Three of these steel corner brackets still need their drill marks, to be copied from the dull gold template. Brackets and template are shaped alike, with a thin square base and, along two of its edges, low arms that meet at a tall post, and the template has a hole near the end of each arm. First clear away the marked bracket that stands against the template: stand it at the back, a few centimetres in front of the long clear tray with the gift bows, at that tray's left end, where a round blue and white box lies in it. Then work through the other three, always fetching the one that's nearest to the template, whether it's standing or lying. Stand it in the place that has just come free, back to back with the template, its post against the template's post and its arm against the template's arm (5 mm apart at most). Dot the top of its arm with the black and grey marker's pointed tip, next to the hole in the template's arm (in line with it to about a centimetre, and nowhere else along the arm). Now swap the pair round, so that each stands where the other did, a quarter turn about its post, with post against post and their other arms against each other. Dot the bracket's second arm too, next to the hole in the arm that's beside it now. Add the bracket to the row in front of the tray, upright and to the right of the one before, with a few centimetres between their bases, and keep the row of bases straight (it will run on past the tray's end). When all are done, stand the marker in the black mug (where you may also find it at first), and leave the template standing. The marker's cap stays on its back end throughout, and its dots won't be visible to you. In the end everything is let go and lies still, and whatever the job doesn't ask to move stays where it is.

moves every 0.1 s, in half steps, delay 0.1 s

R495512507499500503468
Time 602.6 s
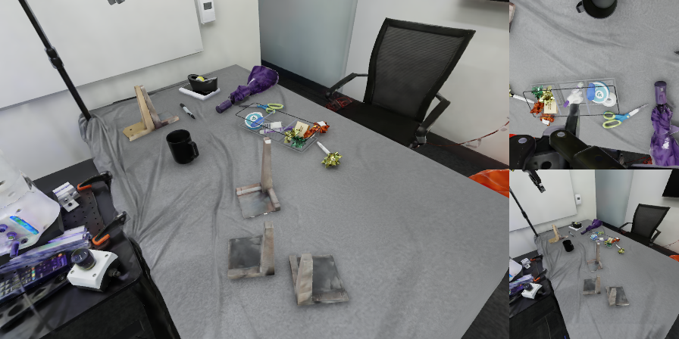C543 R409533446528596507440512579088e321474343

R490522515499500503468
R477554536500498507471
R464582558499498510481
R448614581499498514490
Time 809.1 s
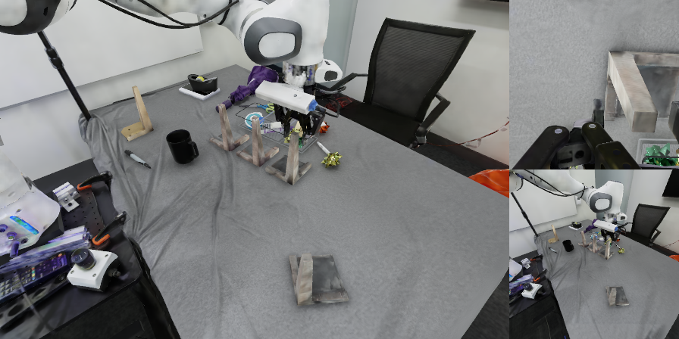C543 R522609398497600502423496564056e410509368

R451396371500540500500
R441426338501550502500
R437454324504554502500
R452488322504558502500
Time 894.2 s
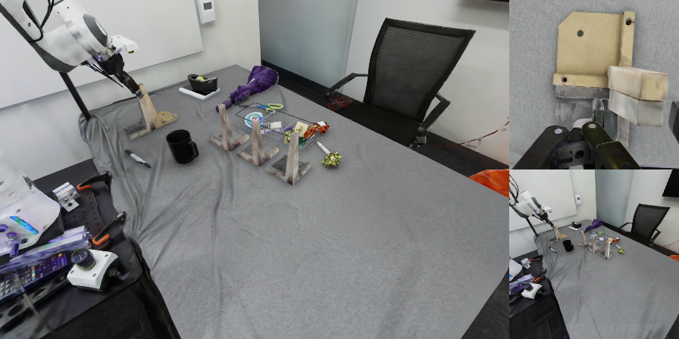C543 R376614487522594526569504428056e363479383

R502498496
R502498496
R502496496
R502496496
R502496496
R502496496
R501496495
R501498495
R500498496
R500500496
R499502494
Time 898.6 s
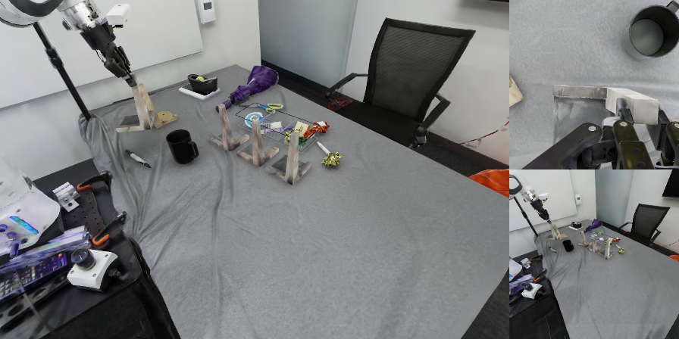C543 R405581438527596505512502401019e320474349

R666414399501544497490
R676414409499540498490
R687414420499536498490
R694416427497534499490
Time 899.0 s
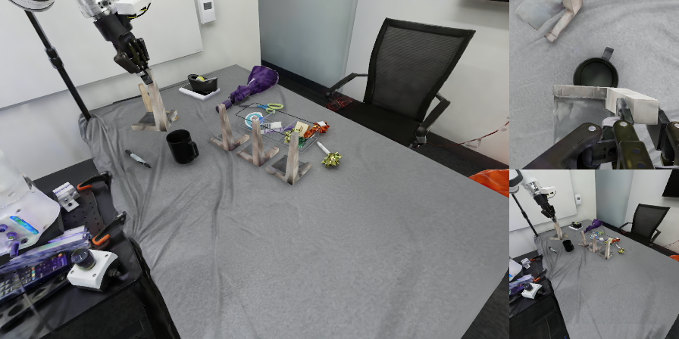C543 R428572420529596500489503401019e321473349

R703422436497532499490
R710426439497530502490
R715430445498528501490
R722432448497526499490
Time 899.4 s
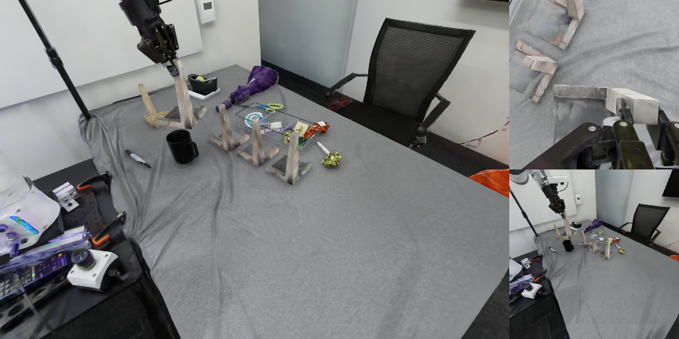C543 R454562408530595495473503404019e333471354

R725436450497526499490
R727440449496526500490
R732446449496526500490
R735450447497528499490
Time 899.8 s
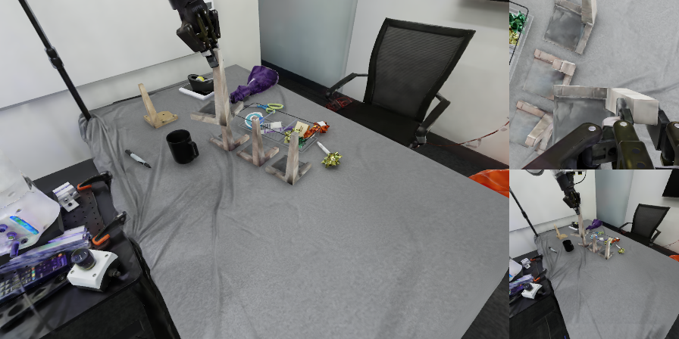C543 R482554397530595491462503408019e353472358

R739460445496528498490
R740470444496530498490
R739488442496530498490
R741504441498530497490
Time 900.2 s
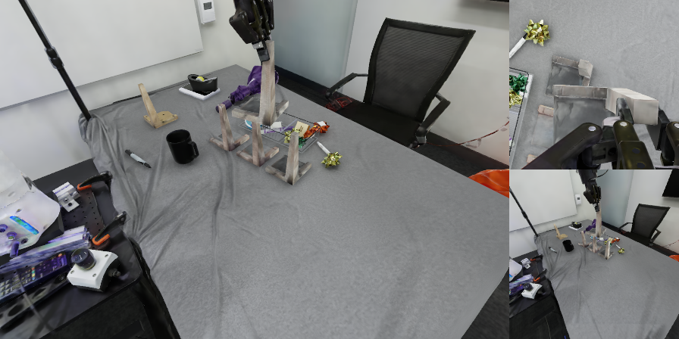C543 R511550387529595487451503413019e377480361

R730540443498530497490
R722568445497528495490
R687602459498524492490
R655618473497520488490
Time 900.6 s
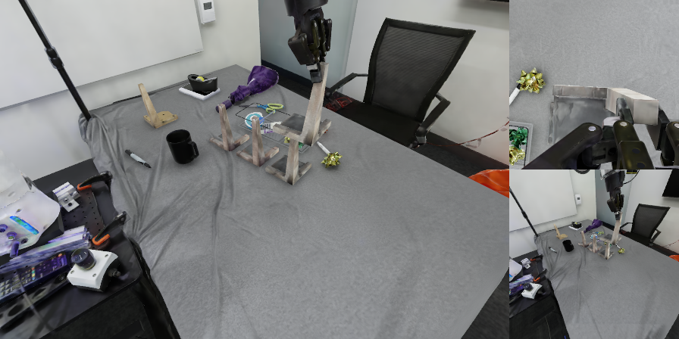C543 R535565377524596483441500419019e399495363

R605626490499514487490
R558660504499510491490
R528678512500506496490
R508686518
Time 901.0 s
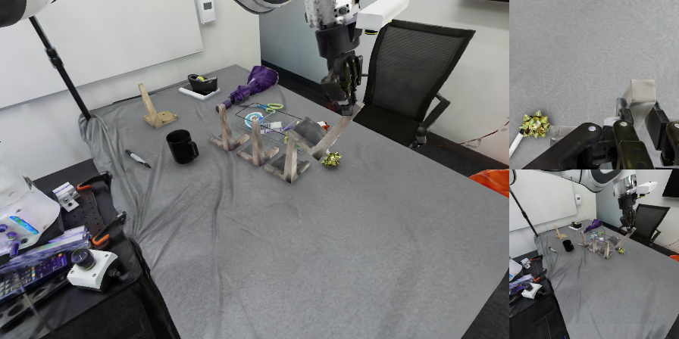C543 R548581374529594482437504422019e411509363

R497668515
R494646513
R496610509
R505572504
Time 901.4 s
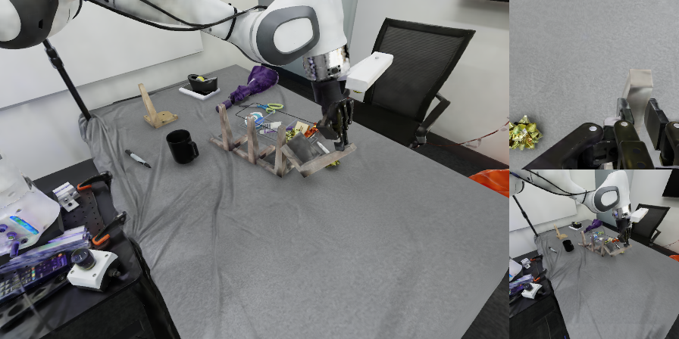C543 R546605375526595482437503422018e414515364

R512542500497504495490
R514526504497504495490
R509528504
R509534504
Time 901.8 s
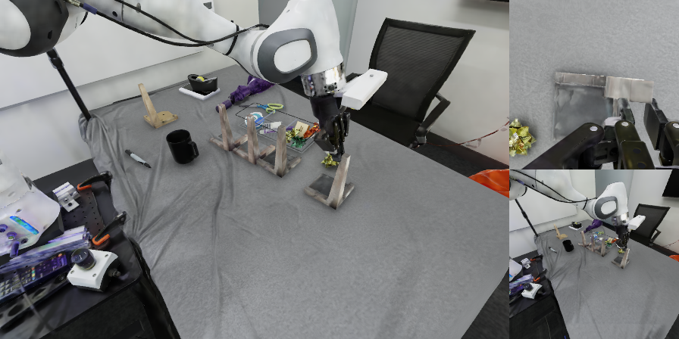C543 R546609375527595482437503422017e415517364

R509534504
R507534505
R506532506
R506532506
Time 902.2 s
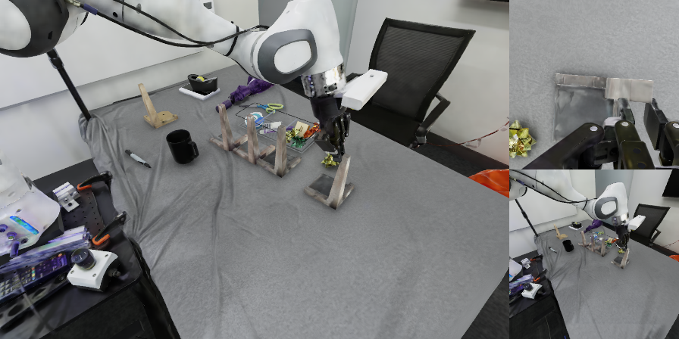C543 R547609375527594482437503422017e415517364

R506532506
R506532506
R506532506
R505532504
R505532504
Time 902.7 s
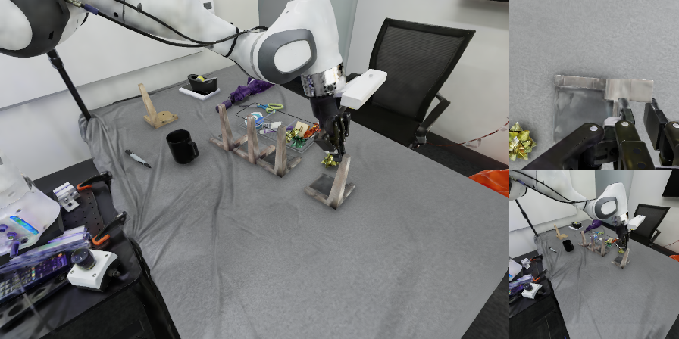C543 R547609375528594481436503423017e415517364

R505532504
R505534504504498502490
R506536506508498507490
R506538506512496509490
R505540509515494514490
R502540508515494514490
R502542511514494513490
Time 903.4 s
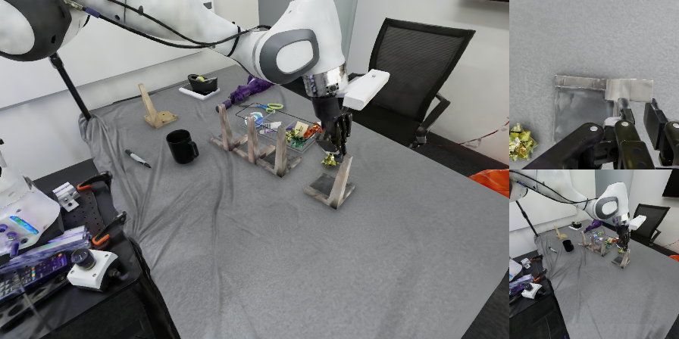C543 R548609374527595483436504423017e416518363

R496542514510494510490
R495542515509496508490
R494542517509496508490
R494542517509496508490
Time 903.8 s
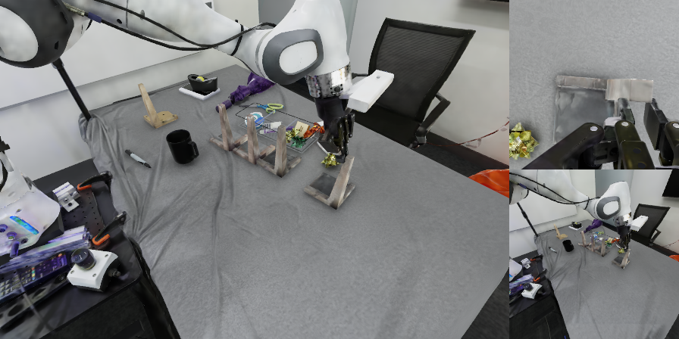C543 R549609374526595484437504423017e417520362

R494542517509496508490
R494542517509496508490
R494546517509496508490
R495550519509494508490
R495550519509494508490
R495550519509494508490
R495550519509496508490
R494550517509496508490
R492550518509496508490
R492550518509496508490
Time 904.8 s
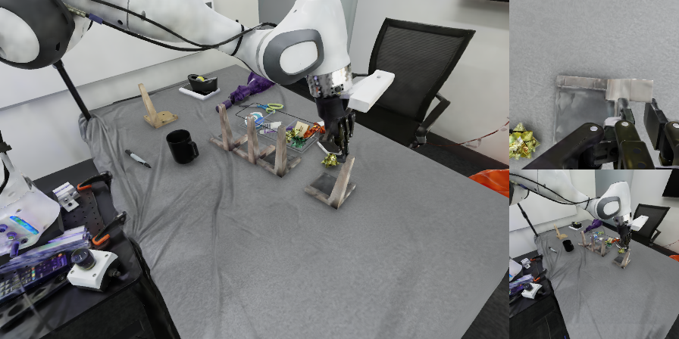C543 R549609374526595484437505423017e417520362

R492550518509496508490
R492550518509496508490
R492552518509496508490
R493556520509494508490
R493556520509494508490
R493556520509494508490
R493556520509494508490
R493556520509496508490
R492556518509496508490
R492556518509496508490
R492556518509496508490
R492556518509496508490
R492556518509496508540
R492556518509496508540
R492556518509496508540
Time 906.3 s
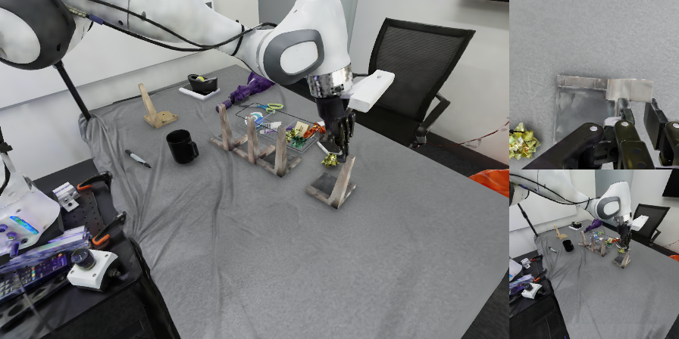C543 R548611375525596485437504423026e417521362

R496538514508496507536
R506510506506496503527
R510486501503496501517
R506478499502498499508
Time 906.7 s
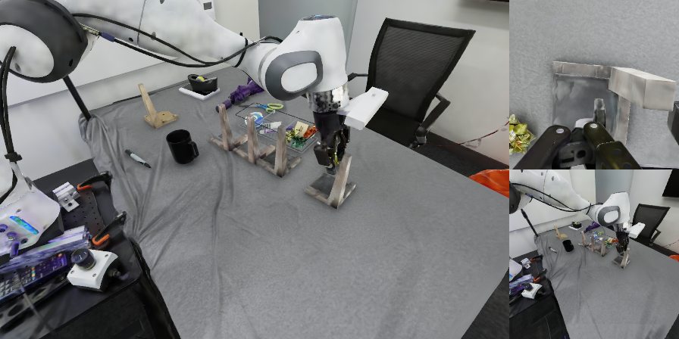C543 R548618377523597489438506422062e419525362

R500484500
R492494502
R488500500
R490502499
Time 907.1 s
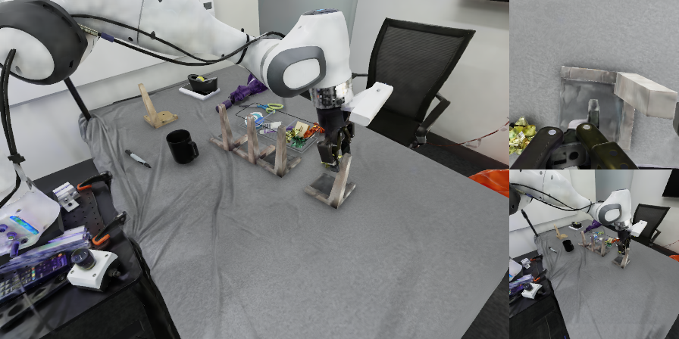C543 R549616377524597489438507422062e419525362

R492500498
R495498499
R495498499
R493484500
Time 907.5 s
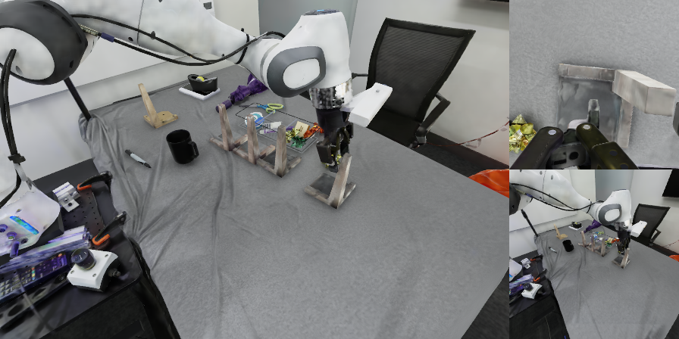C543 R548616377523597489438506422062e418524362

R491468501
R459444512496500498500
R425424523494500497500
R375426540492500493500
R335434547488502491500
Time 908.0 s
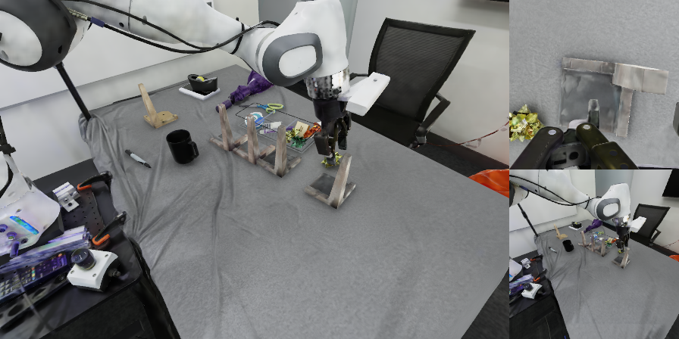C543 R544608381524596489440506421062e414515363

R304456549486504487500
R278480543484506488500
R261504539485506490500
R255520536486504492500
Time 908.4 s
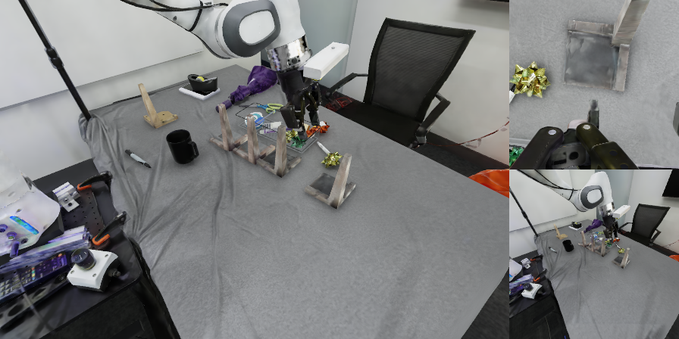C543 R522600392530594482440504420062e399495366

R267516540489504488500
R281502546492504486500
R294494552493504483500
R302492557494502482500
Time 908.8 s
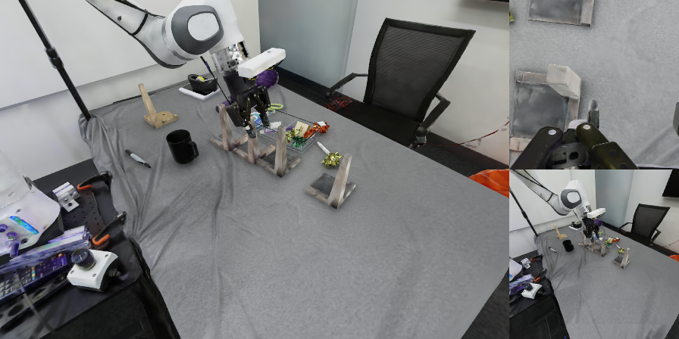C543 R490604401532592475439499421062e382483369

R308496560497502483500
R310500564497502483500
R313504564495502484500
R318506564494502485500
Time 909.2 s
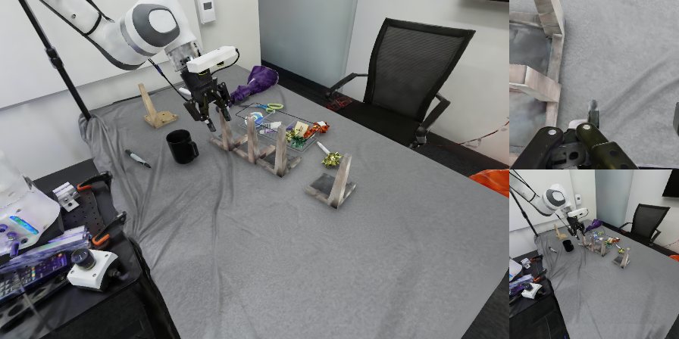C543 R463605412537589472439500420062e368476369

R321516562494502485500
R327524561493502483500
R333536555494502482500
R336548551494502482500
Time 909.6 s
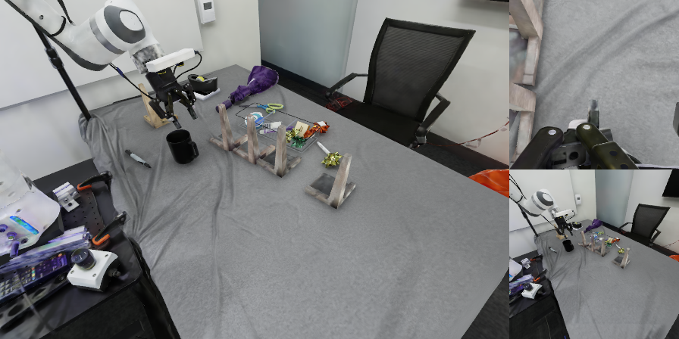C543 R435610422540586467439498421062e359474371

R342560547494502482500
R346572545493502481500
R351590542493502483500
R354604543493502483500
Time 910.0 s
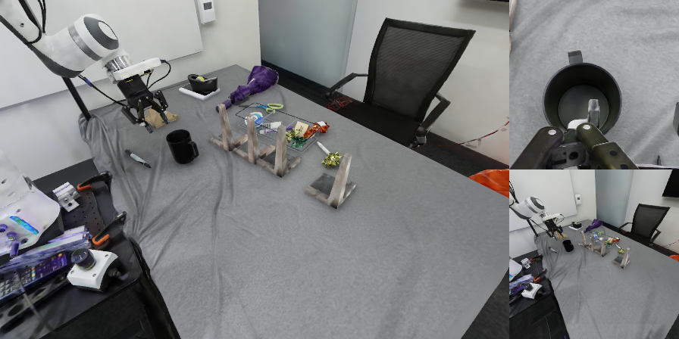C543 R409618428546581463439498421062e357476378

R358614543494502485500
R362620545494502485500
R377620548494502485500
R390620550496502486500
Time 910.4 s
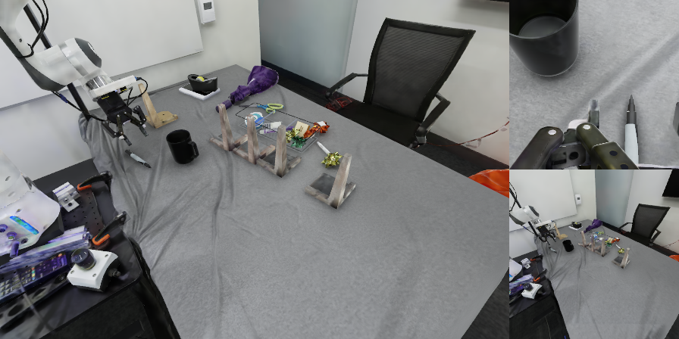C543 R387633431550576458439497421062e359483392

R426610543498502489500
R457600537502502492500
R485578530503502494500
R503562526504502495500
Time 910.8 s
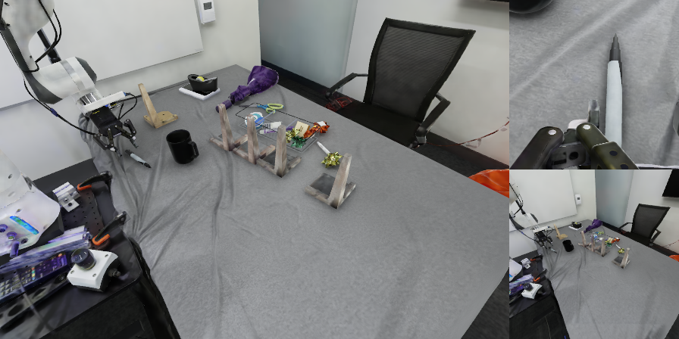C543 R375646433552573456439496421062e362493405

R510544525506502494500
R510534522506500494500
R508524521506500494500
R505518520506500494500
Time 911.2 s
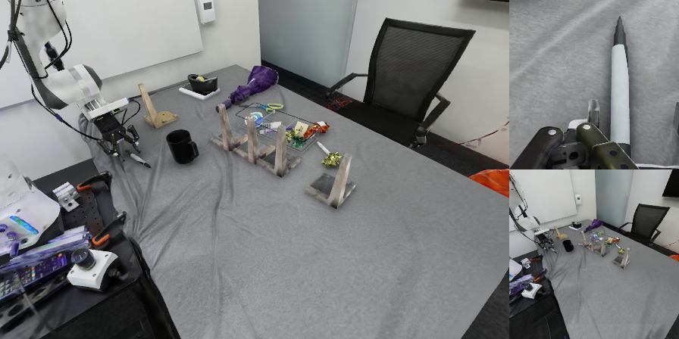C543 R376651434552573455438496422062e364497409

R504514519506500494500
R506512518508498493500
R506510518508498493500
R505510516506498494500
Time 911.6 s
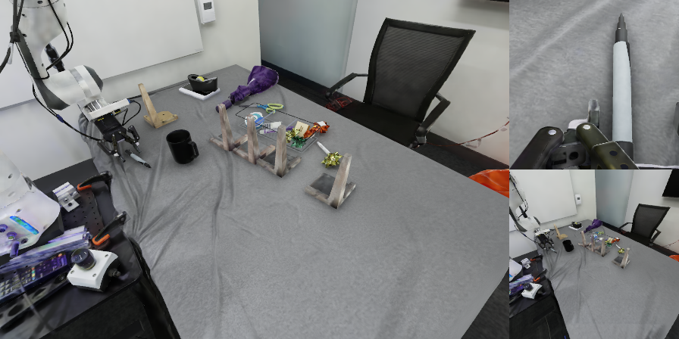C543 R376651435552573456438497421062e364498410

R504510514504500495500
R502508511
R501506506
hold
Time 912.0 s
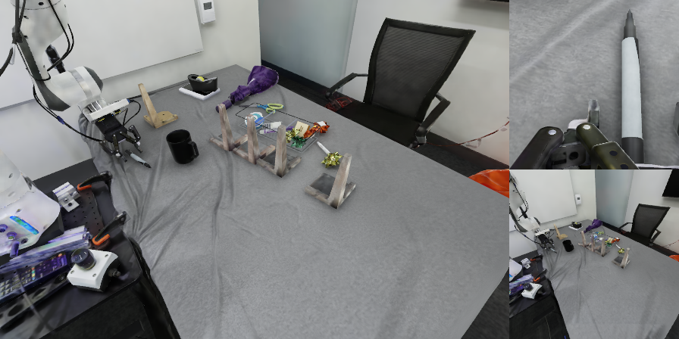C543 R377652436554573457438500421062e363499411

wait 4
R502494499
R503492498
R503492498
R503492498
R503492498
R503492498
R503492498
R503492498
R502492496
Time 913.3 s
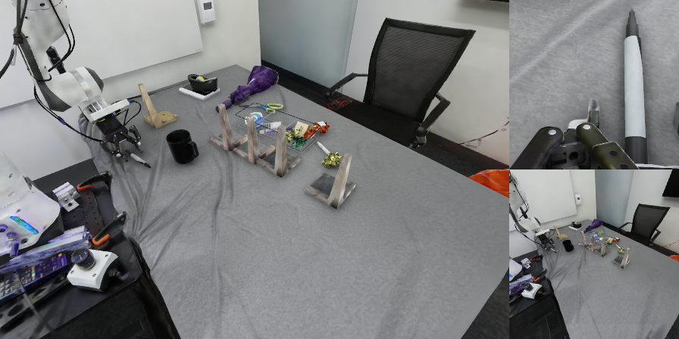C543 R377652437554572457438500421062e363499411

R501494497
R500496496
R499498494
R496500493
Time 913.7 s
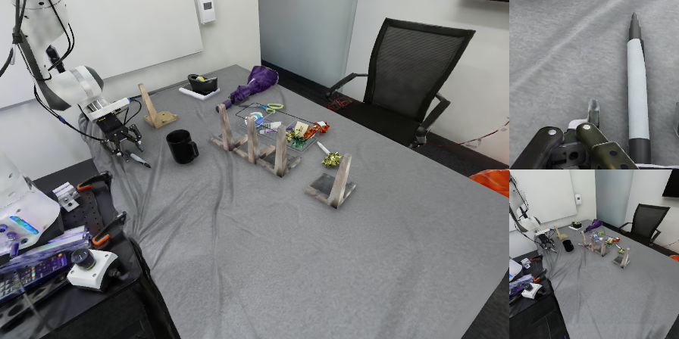C543 R378652437554572457438501422062e363499411

R497500495
R496500498
hold
hold
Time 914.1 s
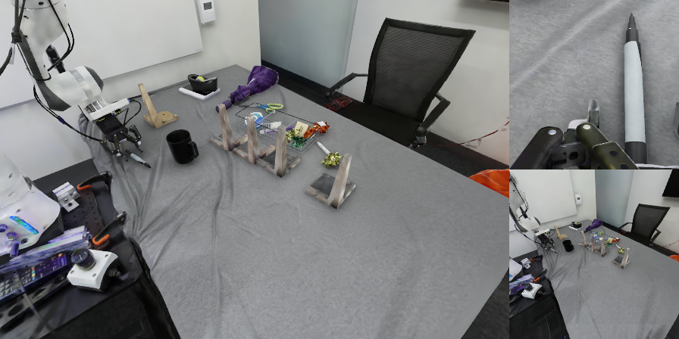C543 R378652436554572457438500421062e363498411

hold
hold
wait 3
R497502499501500502460
R497502499500500500460
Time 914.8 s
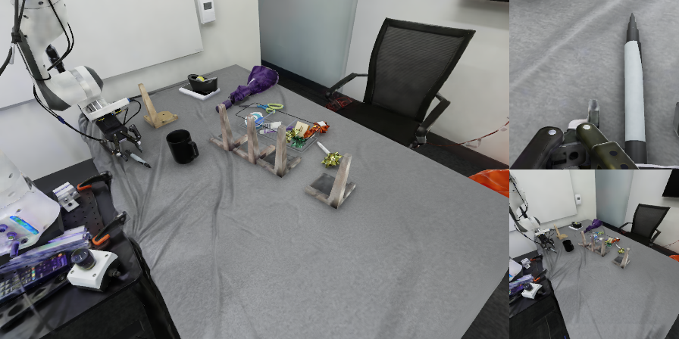C543 R377651436554572457438500421059e363498411

R499502498500500500460
R498502501500500500460
R498500501500500500461
R498500501500500500470
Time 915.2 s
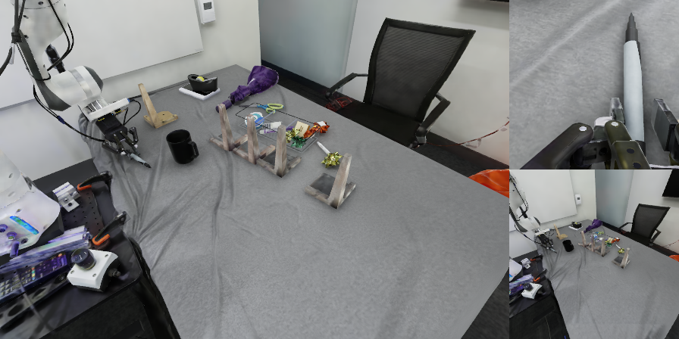C543 R377651436554572457439500421020e363498411

R500500500500500500480
R500500500500500500486
R500500500500500500486
R500500500500500500486
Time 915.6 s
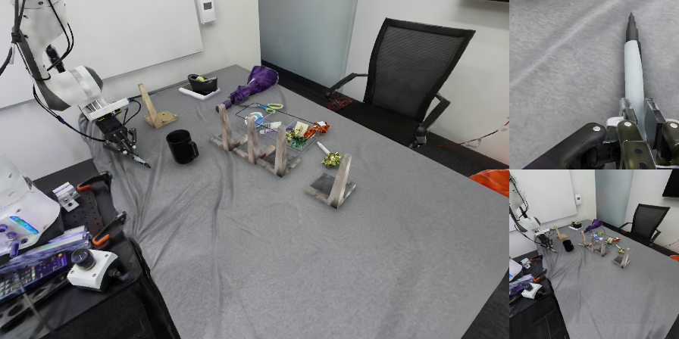C543 R377651436554572457438499421014e363497410

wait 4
R501488502
R503474501
R511434503502500503490
R521400504
R543360507507500508490
R561332506509498508490
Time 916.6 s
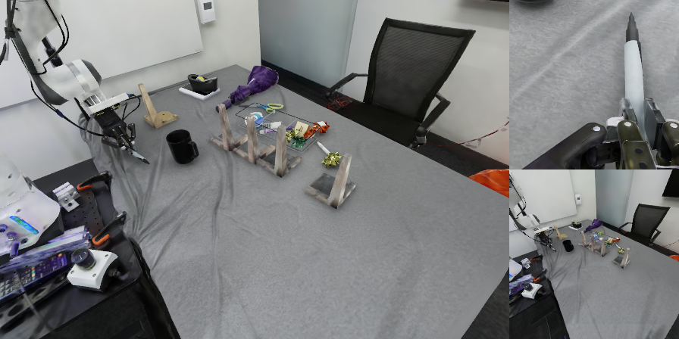C543 R378642438551574457438498422014e361491403

R584324502517496518490
R598328498522496526490
R613356492534494543490
R619384486542494552490
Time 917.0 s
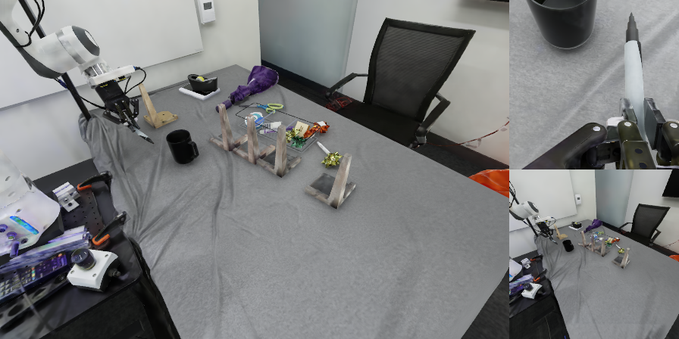C543 R391619441539585465438496422014e356478383

R592424484535494540490
R576446484536494542490
R541470490528492532490
R537472497533492541490
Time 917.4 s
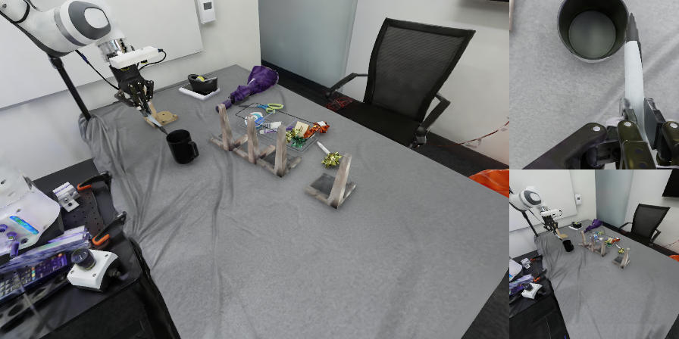C543 R404608439518597483440497420014e349472368

R534476499527492535490
R548486500535492544490
R562496499542492552490
R566532499538494550490
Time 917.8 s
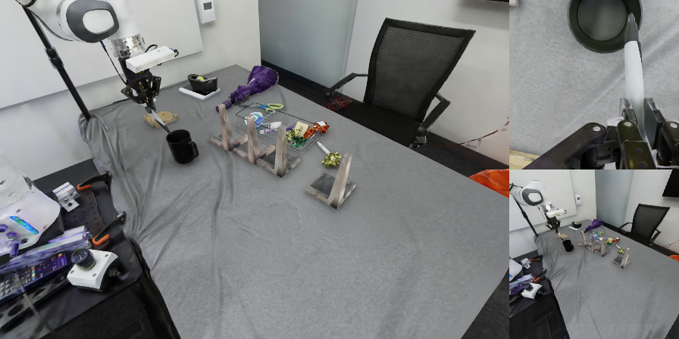C543 R409605439496600502443499418014e350472364

R568566498531494542490
R550598499517494529490
R533616504505494520490
R522604510500496512490
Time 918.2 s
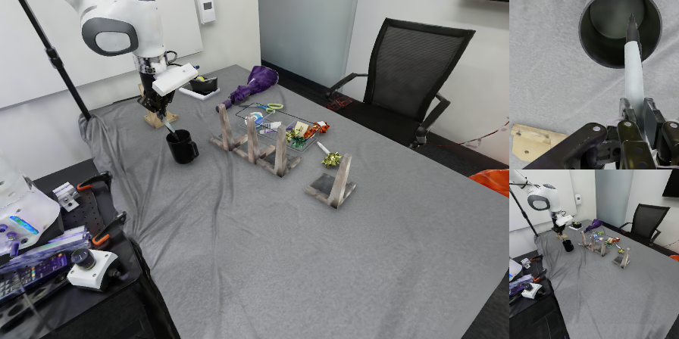C543 R417613435480597516444502417014e359474368

R520584514500496507490
R515554514
R513530515
R512516514
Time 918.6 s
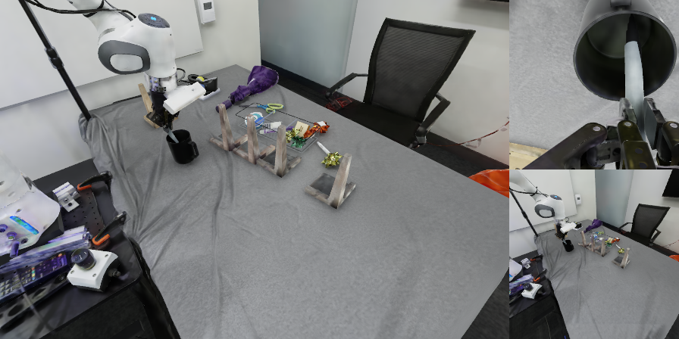C543 R418623436478596515445500417014e366477373

R511510512
R509510511
R508510509
R507512508
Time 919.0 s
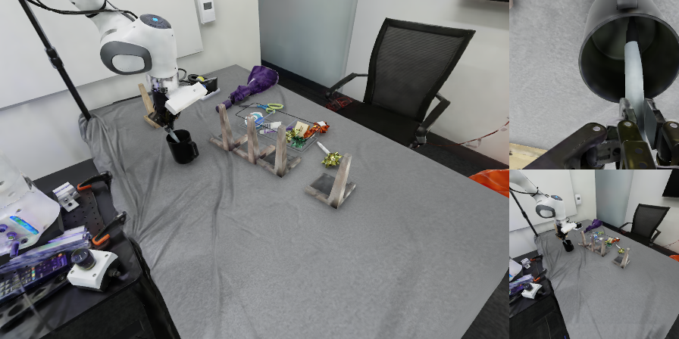C543 R419623437478596515445501417014e367477374

R503510505
R501506502
R497504499
R496504498
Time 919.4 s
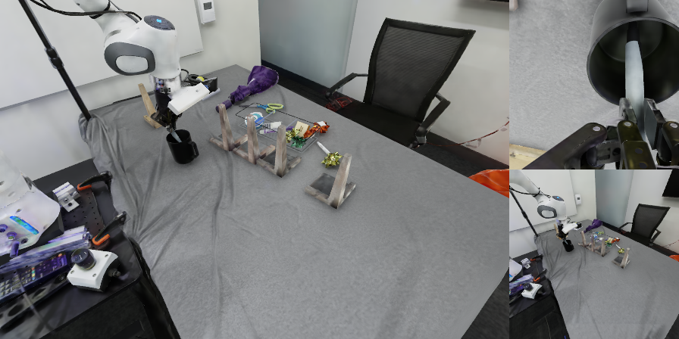C543 R420623438478596515445501417014e369478375

R496504498
R496504498
R496504498
R496504498
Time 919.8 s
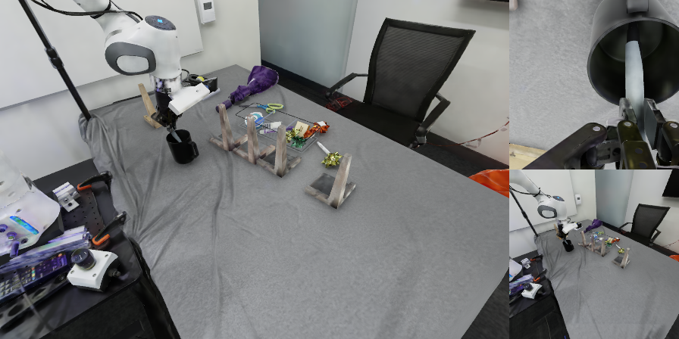C543 R420623438477596515445500416014e369478375

R496504498
R495504496498500501520
R495504496498500501520
R495504496498500501520
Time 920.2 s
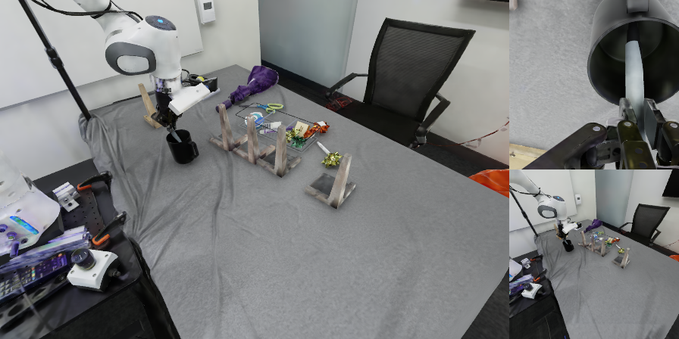C543 R419624437477596515445500416022e369478375

R499500498499500498512
R501492502
R504488502
R504488502
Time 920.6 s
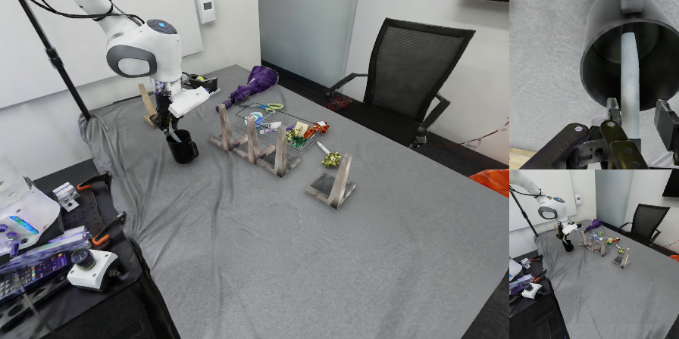C543 R419625437476596515445499416034e370479376

R503490501
R502490499
R502494499
R498496497
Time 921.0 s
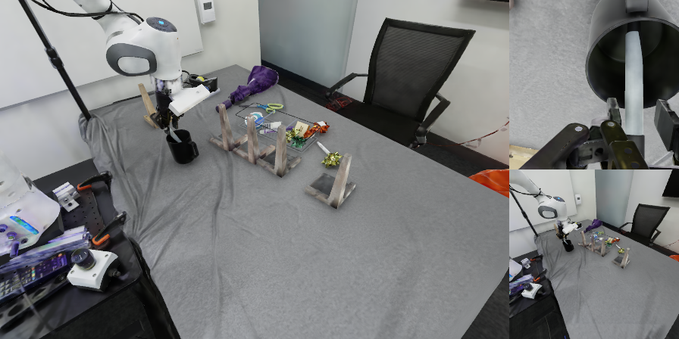C543 R419624438477596515445500416034e369478375

R497500495
R497488495
R497474495
R497432495498502501522
